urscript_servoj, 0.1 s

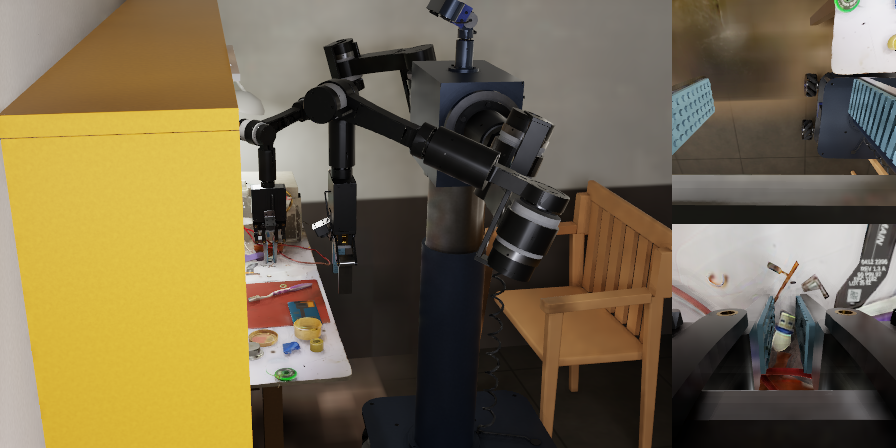R joints -15 50 -79 81 79 -52, 441 -288 19, -1 -1 -100, 100 4 -1, 15. L joints -21 8 -110 80 -109 150, 325 434 257, 0 1 -100, 1 -100 -1, 84. Camera 479 1775 866, -10 -93 -34, -99 11 0
servoj([-0.2562, 0.8715, -1.3808, 1.4063, 1.3778, -0.9153]) # right
rq_move(211) # right
servoj([-0.3752, 0.1320, -1.9213, 1.3985, -1.9083, 2.6261]) # left
rq_move(0) # left

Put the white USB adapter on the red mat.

servoj([-0.2495, 0.8750, -1.3822, 1.4098, 1.3840, -0.9108]) # right
rq_move(223) # right
